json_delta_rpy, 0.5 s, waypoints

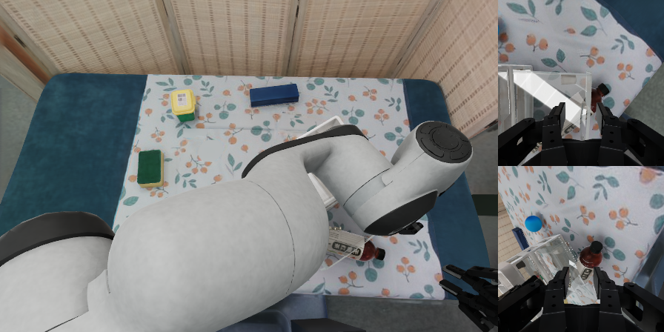R 178 -463 172, 58 47 -66, -76 4 -65, 30. L 316 -339 187, -7 -14 -99, -83 -54 13, 38. Camera 166 -37 845, 40 -1 -91, -4 -100 -1

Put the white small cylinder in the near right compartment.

{"right": {"rotation": {"roll": 0.1, "pitch": 0.0, "yaw": 0.0}}, "left": {"position": {"x": 10.4, "y": -8.0, "z": -32.9}, "rotation": {"roll": -0.1, "pitch": -0.2, "yaw": -0.6}}}
